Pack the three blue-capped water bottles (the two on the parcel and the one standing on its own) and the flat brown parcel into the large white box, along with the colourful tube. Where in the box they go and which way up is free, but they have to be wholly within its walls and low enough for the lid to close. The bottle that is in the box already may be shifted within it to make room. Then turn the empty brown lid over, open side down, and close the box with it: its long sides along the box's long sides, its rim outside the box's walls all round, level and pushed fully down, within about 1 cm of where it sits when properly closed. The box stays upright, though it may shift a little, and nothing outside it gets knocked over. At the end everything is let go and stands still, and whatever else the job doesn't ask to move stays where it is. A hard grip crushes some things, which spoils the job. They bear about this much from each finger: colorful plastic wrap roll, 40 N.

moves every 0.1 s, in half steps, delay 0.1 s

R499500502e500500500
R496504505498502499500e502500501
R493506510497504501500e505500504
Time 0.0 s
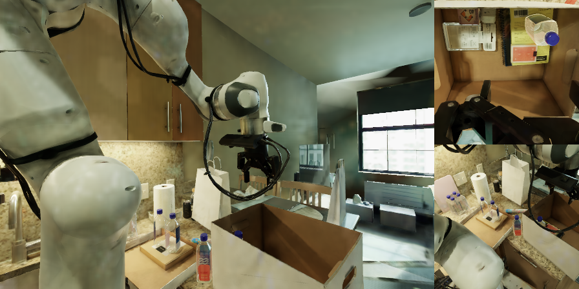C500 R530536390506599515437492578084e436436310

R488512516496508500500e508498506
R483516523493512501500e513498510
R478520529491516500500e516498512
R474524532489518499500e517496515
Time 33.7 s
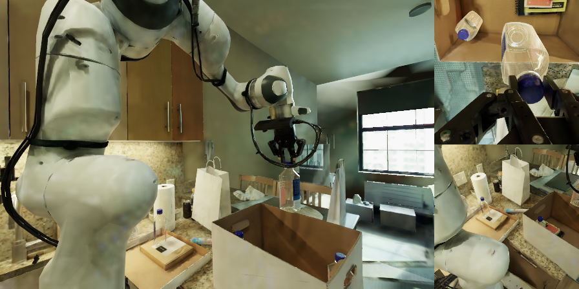C500 R568521411515598513436500577030e460438335

R565550493501506498490
R562570494
R557586500503504495490
R548594505503502493490
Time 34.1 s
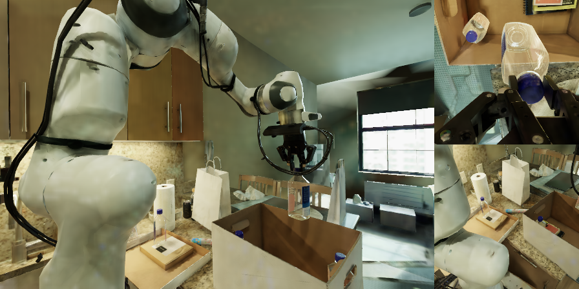C500 R573529409513598511438499579030e463440341

R536600508503500493490
R526578505505498494490
R521578503505498494490
R521578503505498494490
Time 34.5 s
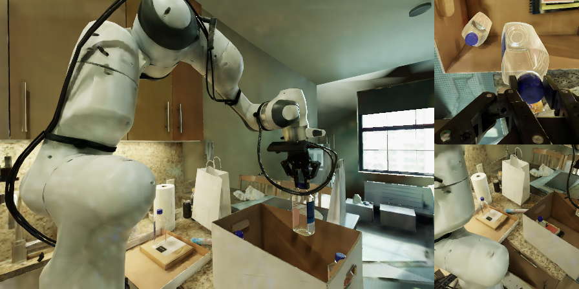C500 R576543410514598510439500579030e467443347

R519588502505498494490
R516574503505498494490
R516580503505498494490
R518584504507498494490
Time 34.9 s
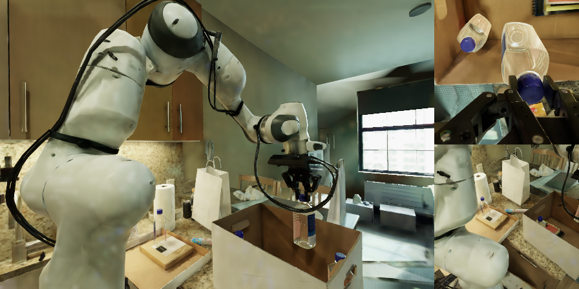C500 R576554410514598510439501579030e469445352

R519592502507498494490
R518576499505498494490
R519580498505498494490
R518582499505498494490
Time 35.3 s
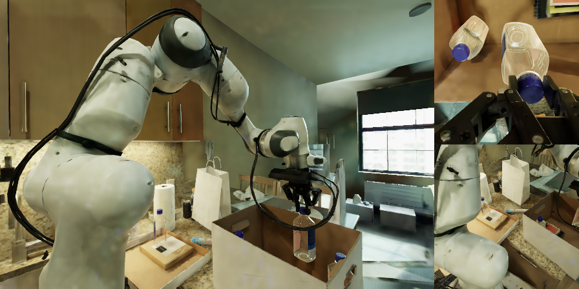C500 R577566411514598510439500579030e473449357

R518592499505498494490
R519574498505500494490
R519574498504500495490
R519566498505500494490
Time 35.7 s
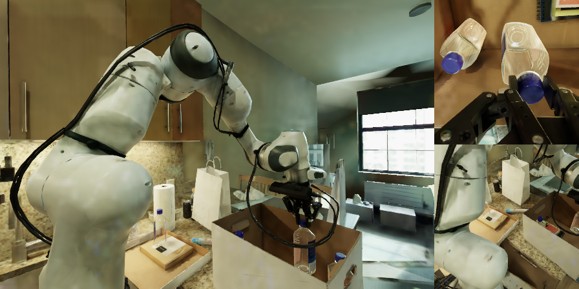C500 R577578411514598511439500579030e476453361

R520560500505498494490
R521550498505498494490
R521544498505500494490
R522536499505500494490
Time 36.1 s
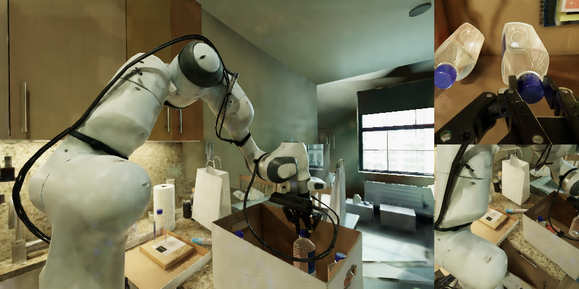C500 R577586411513599511438500579030e479457364

R522530499505500494490
R523522502505500494490
R523520502505500494490
R523520502505500494490
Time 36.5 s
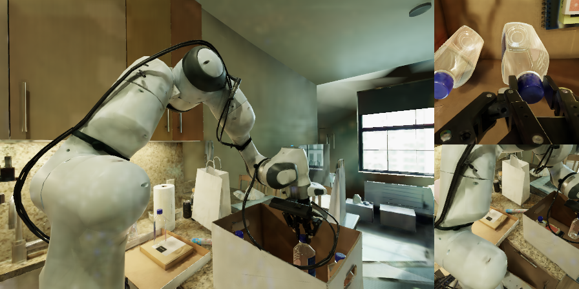C500 R577590411513599511439500579030e481459366

R522522501505498494490
R522522499505498494490
R522518499505500494490
R522512499505500494490
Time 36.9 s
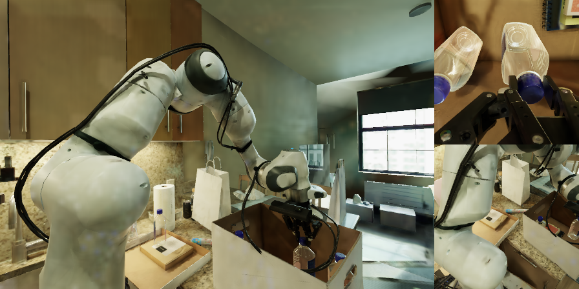C500 R576592411513599511438500579030e482460366

R522506499505500494490
R522502501505500494490
R522502501505500494490
R522502501505500494524
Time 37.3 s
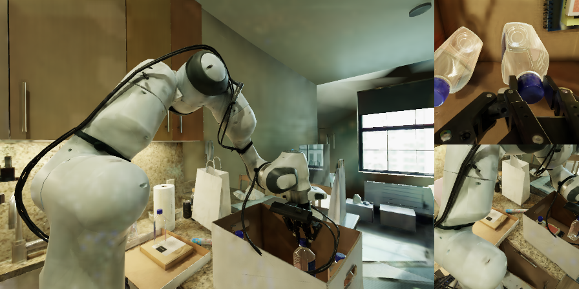C500 R577593411514598511438500579030e482460366

R519504498504500495524
R512504497502500496524
R507502499501500498516
R501500503500500500507
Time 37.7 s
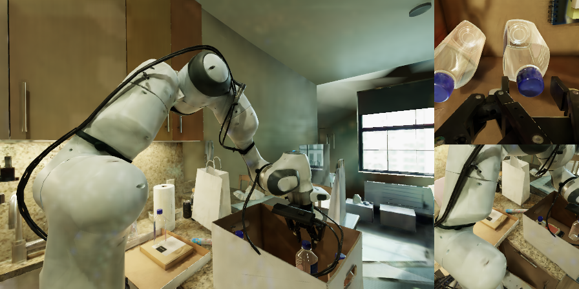C500 R580594410516598513438500579055e484461366

R498500504
hold
hold
hold
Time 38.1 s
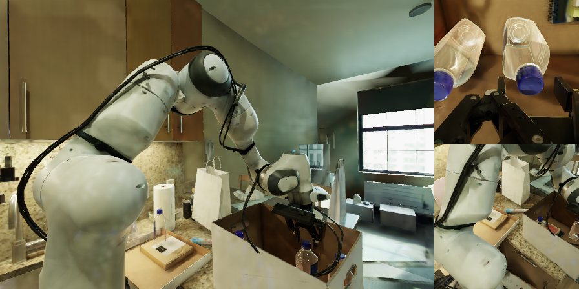C500 R580594411516598513438500579054e483460365

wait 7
R493476497
R490452493
R482410487
R471374482
R460346477
R447336471
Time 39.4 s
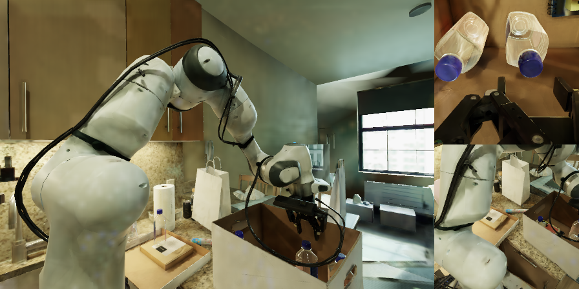C500 R581581411517598513438501578054e479455362

R421346481502506505500
R400362493504510506500
R382408512505514509500
R376448524507516510500
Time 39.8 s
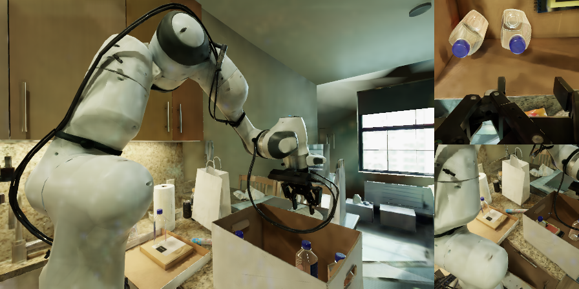C500 R574559412517598515440498580054e470446352

R380476531507518510500
R411494516503514508500
R417498517504514506491
R417496521504514506491
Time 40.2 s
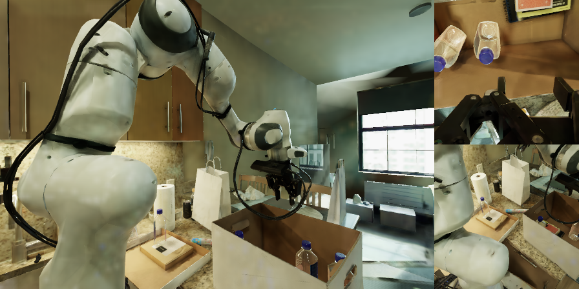C500 R561556418513598517446493584052e464442347

R408494532506516505494
R422492526505512504500
R421492527505514503500
R420492529505516503500
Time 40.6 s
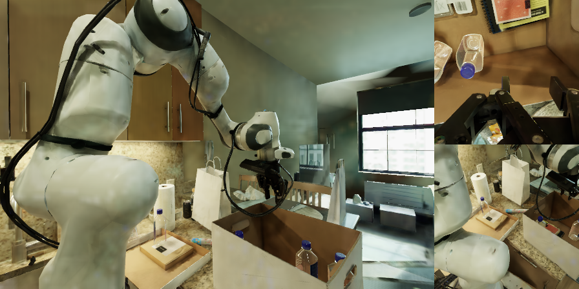C500 R550556424510598518452489587046e461440345

R411492536507518503500
R428492526506512501500
R426492527508512502500
R425492529508514502500
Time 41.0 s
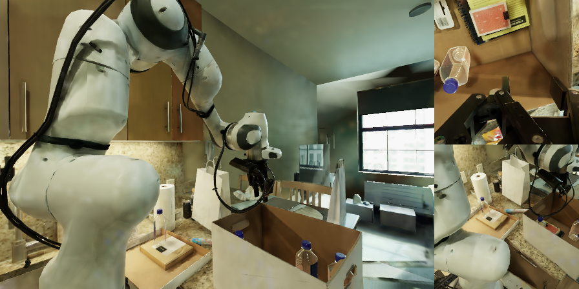C500 R540556430509598520458485589046e459439344

R413492535508518502500
R428494526506514501500
R426494527508514502500
R425494529508516502500
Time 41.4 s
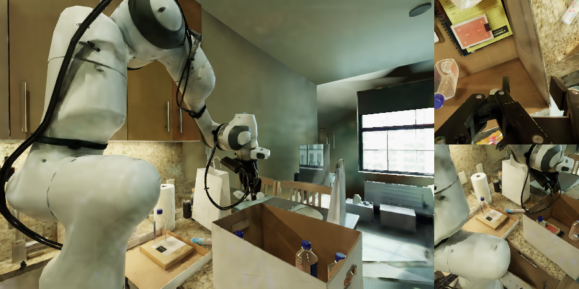C500 R531556436508597522464482592046e457439343

R415492536509518504500
R431492525508514502500
R427492528508514502500
R425494529508516502500
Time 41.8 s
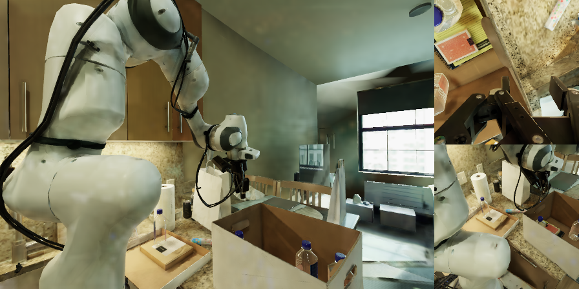C500 R521556443507597525471478593046e455439343

R415494536509516504500
R432494524508512502500
R431494525507514503500
R427492528507516503500
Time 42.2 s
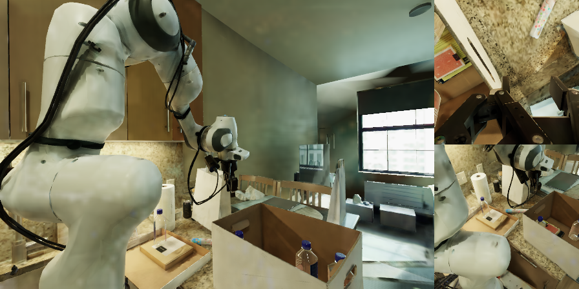C500 R511556449506596527477475594046e453438343

R417492537509518504500
R431492525508514502500
R430500527508514502500
R431506530507516503500
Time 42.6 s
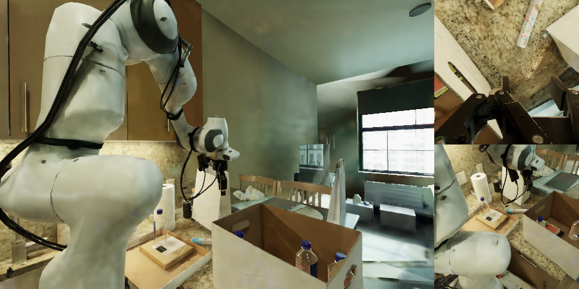C500 R501555456505595530484471595046e451438344

R423510537509518504500
R438510529508514502500
R441524532508514502500
R444538536507516503500
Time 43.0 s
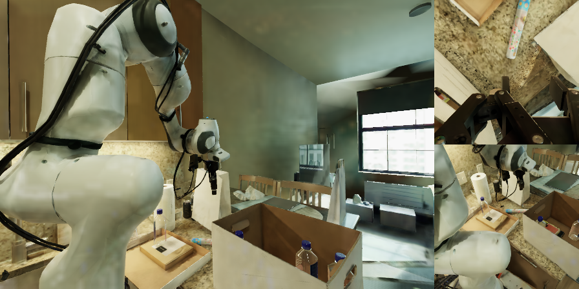C500 R491556461505594533491468594046e450439347

R439548542507518503500
R450540532507514503500
R455552534507512503500
R464560536507512503500
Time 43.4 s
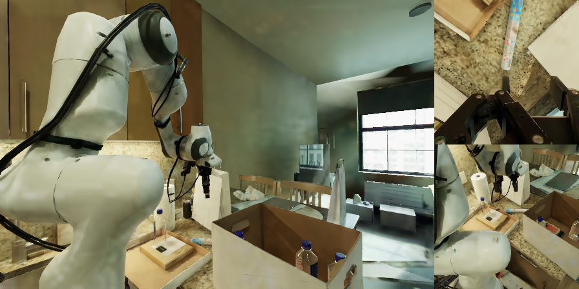C500 R484562466505594535497465594046e449441352

R464572540506514505500
R472558536505512503500
R479566536505510503500
R485572537505510503500
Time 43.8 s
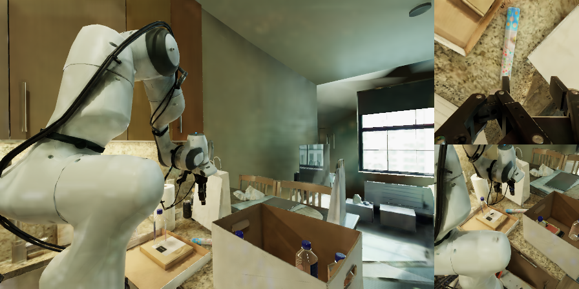C500 R480572470505593536502464593046e448445360

R487582538505510503500
R492566532504506500500
R496570531504504500500
R498574532504504500500
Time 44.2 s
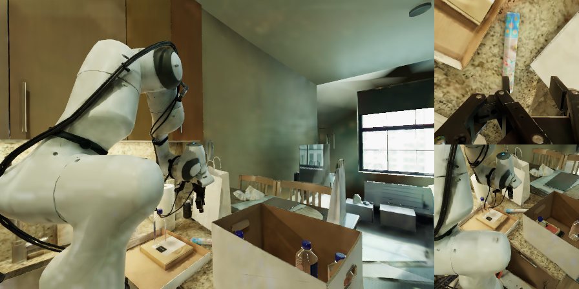C500 R478583473505593537507463593046e449450369

R497582534505504503500
R497566530
R497564530
R500558529504502500500
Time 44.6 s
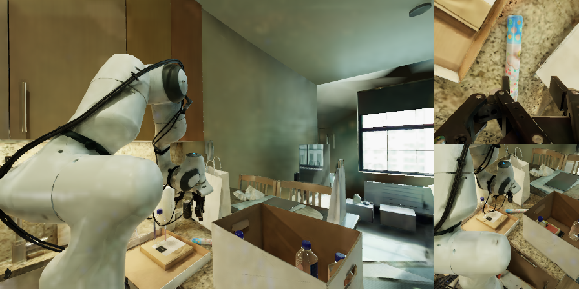C500 R477594476505593537509462592046e451457377

R498552528506502501500
R497548525506502501500
R497540521
R499528517
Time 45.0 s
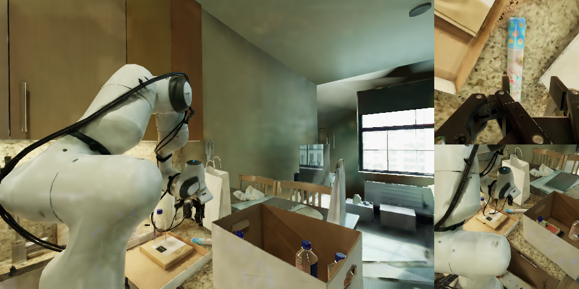C500 R477602479505592538511461592046e453462382

R499520517
R498516514
R498516514
R497516512504500500500
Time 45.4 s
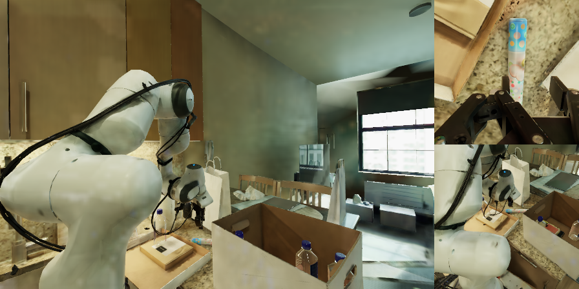C500 R476605480505592539512461591046e454465384

R497518512
R497516512
R498510510
R498504508
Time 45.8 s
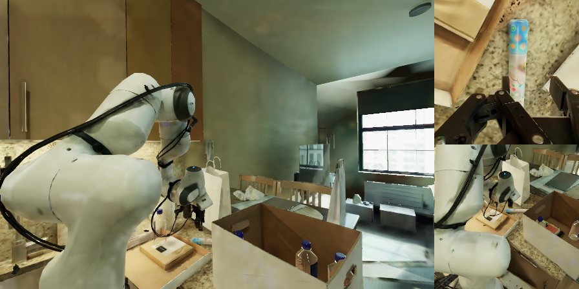C500 R476608481505592539512461591046e454467386

R499500506
R499498506
R500498504
hold
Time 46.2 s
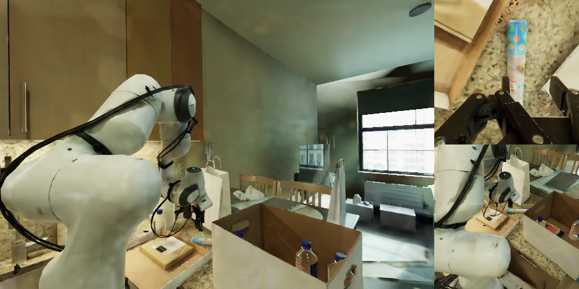C500 R476607482505591540512460591046e455468386

hold
hold
hold
R499522506
R501546516
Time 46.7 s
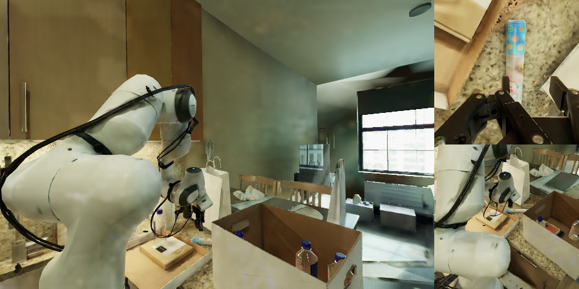C500 R476608482505591540512459591046e456469387

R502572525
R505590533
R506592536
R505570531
